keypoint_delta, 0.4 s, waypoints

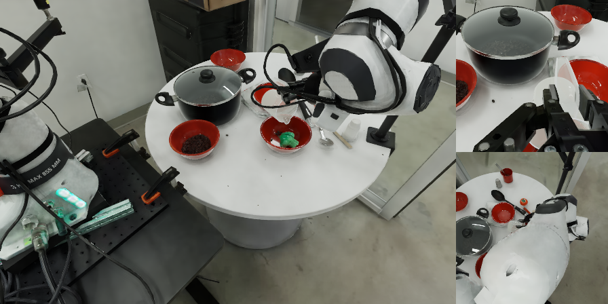R 140 381 555, -43 48 76, 85 -7 53, 26. Camera 594, -3 75 66, 100 4 0

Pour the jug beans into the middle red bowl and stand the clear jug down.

R439454500550569460504572435
